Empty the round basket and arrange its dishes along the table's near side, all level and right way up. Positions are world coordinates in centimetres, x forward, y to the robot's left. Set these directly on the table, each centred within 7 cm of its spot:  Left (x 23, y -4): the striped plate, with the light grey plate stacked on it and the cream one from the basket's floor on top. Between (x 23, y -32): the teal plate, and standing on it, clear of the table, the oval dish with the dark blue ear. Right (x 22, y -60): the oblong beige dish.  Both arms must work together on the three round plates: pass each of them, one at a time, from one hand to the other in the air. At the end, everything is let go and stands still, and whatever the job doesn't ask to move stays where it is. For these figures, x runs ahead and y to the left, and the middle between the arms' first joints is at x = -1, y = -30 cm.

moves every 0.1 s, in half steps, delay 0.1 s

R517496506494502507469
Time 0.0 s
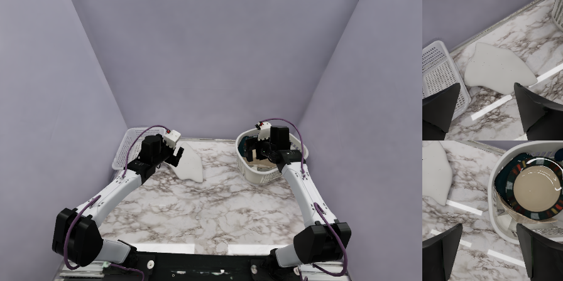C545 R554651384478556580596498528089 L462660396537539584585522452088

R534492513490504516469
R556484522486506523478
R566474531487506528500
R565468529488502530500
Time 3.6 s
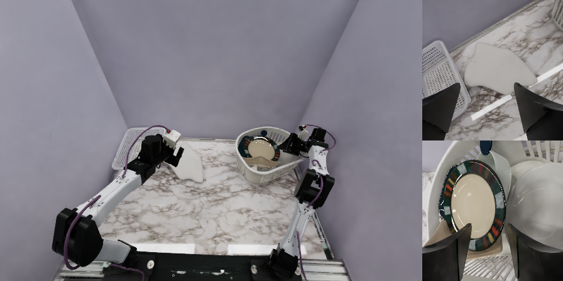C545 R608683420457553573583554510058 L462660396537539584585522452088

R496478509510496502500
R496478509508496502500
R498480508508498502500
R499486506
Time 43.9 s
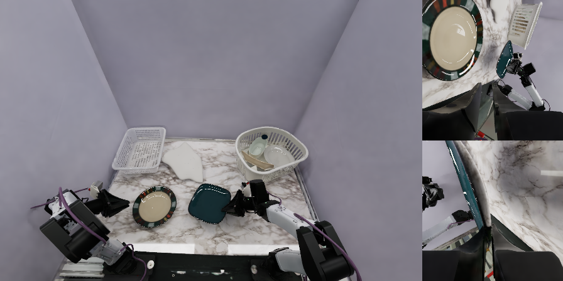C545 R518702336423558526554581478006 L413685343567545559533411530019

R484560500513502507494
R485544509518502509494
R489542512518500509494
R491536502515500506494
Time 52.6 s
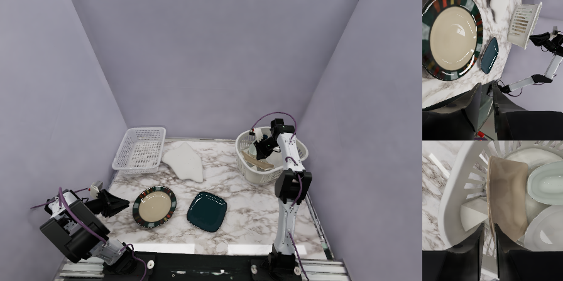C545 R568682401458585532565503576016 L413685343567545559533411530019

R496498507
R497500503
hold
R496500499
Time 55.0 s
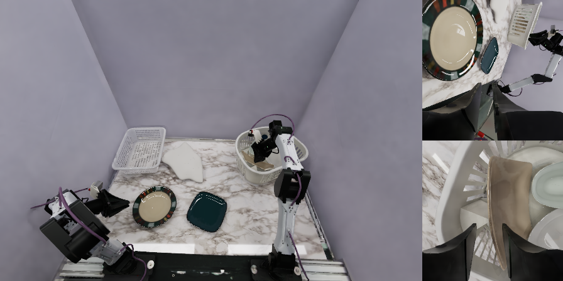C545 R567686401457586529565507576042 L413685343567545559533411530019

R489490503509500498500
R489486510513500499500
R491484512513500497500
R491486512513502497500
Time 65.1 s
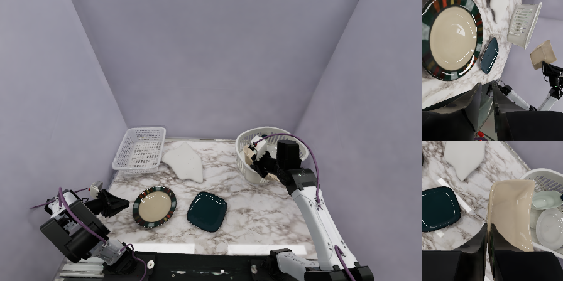C545 R545648361453550573571473565005 L413685343567545559533411530019

R504498476537538474495
R506506475534540473495
R514510479533542475495
R517512484534544473495
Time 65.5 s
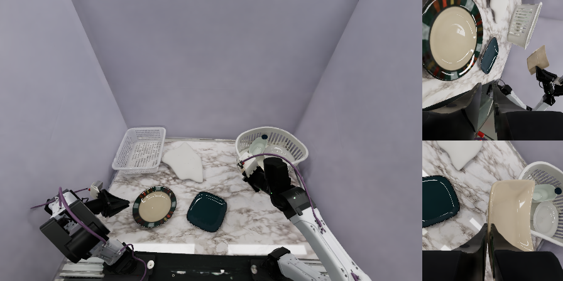C545 R540655351465551579569458558005 L413685343567545559533411530019

R521522483531546475495
R526524486529548476495
R529530485529550476495
R534512496527544484495
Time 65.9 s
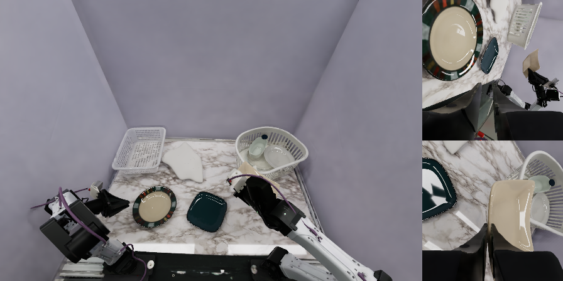C545 R537665343478551583565444551005 L413685343567545559533411530019

R538516497525544484495
R540524498523544483495
R536542488522544479495
R531536491517536482495
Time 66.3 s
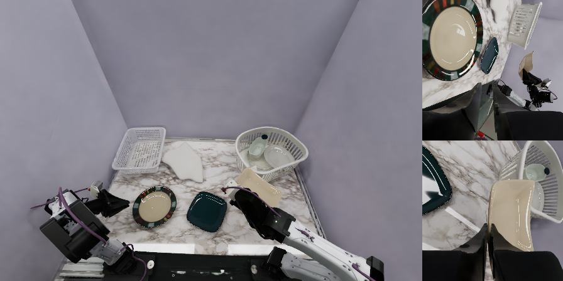C545 R538673340491549587564436543005 L413685343567545559533411530019

R536542495515536481495
R544544499515538481495
R545560495514536477495
R540548496514532477495
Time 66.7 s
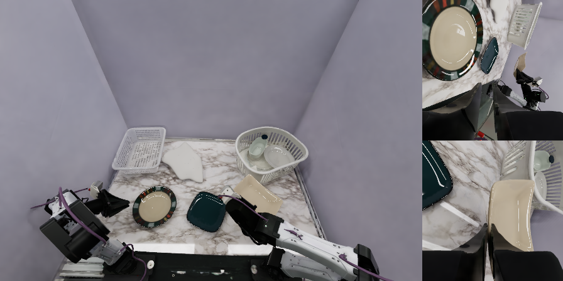C545 R538683337501550587563433539005 L413685343567545559533411530019

R546546499514530479495
R548544506518528480495
R554556507516528477495
R552544507514526477495
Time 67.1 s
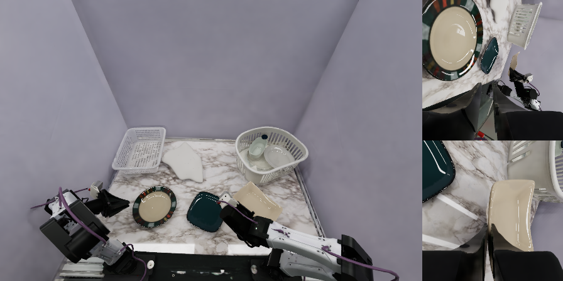C545 R540695335508553584562431537005 L413685343567545559533411530019

R555542512514524479495
R555540518515524481495
R563552520514524479495
R558540517512520476495
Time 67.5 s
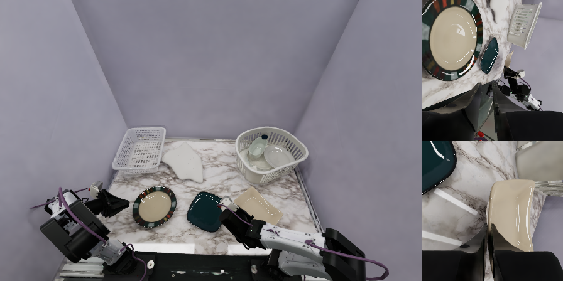C545 R543706335514555583561430536005 L413685343567545559533411530019

R548532514514514479495
R537522516515510481495
R536524513513510481495
R537518509509510480495
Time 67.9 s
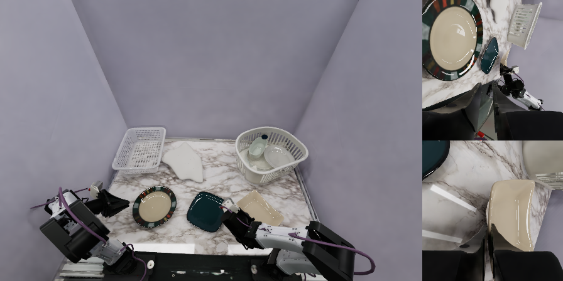C545 R547715337518554582561429534005 L413685343567545559533411530019

R533512506511510480495
R532506506511508482495
R532508504511508480495
R537506501509508482495
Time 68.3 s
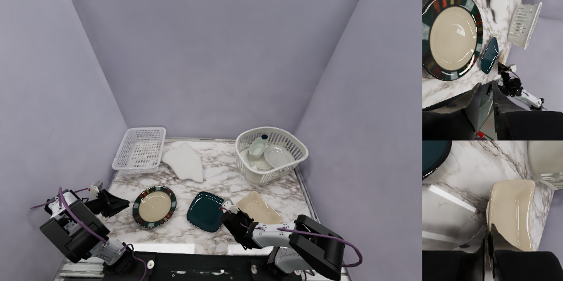C545 R547719338519553582561428533005 L413685343567545559533411530019

R534508496506508483495
R534512494506510485495
R533518494504510484495
R533522492504510484495
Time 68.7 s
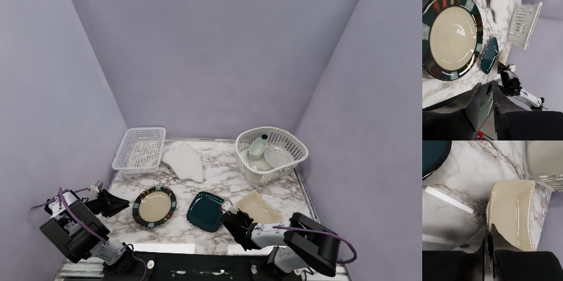C545 R547720339520551584559426531005 L413685343567545559533411530019

R532518489501508486495
R532516487501508488495
R533512486499508489495
R533512486499508489495
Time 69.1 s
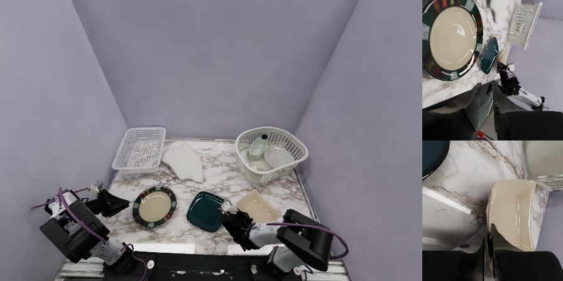C545 R547721340521549585558424529005 L413685343567545559533411530019

R531512485499508489495
R531512485499508489495
R531512485498508491495
R528510487498508491495
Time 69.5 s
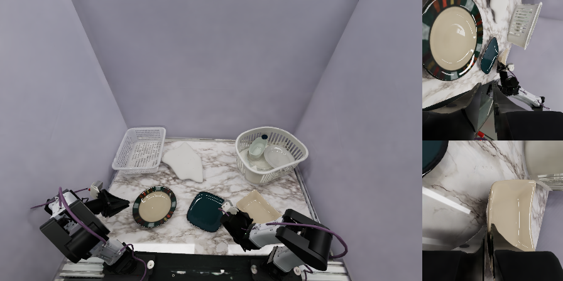C545 R548721339522548585558423529005 L413685343567545559533411530019

R521508489498506493495
R512506493497504495495
R510504494
R505504495
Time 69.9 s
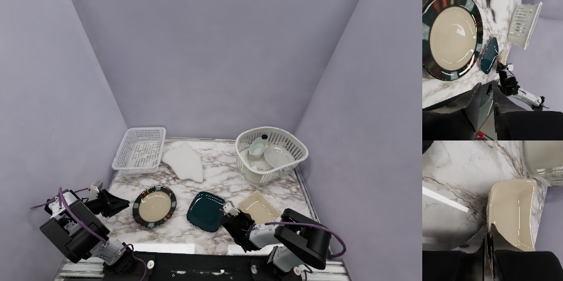C545 R550722338526548584557422527006 L413685343567545559533411530019

R503502497
hold
hold
hold
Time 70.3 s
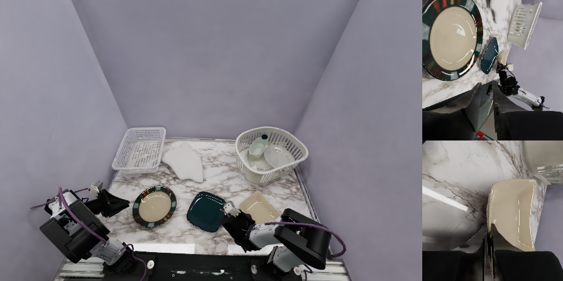C545 R551722338527548584557422526005 L413685343567545559533411530019

R498502500498498500514
R498502500498498500511
R498500501498498500509
R494504500
R492504500497496503500
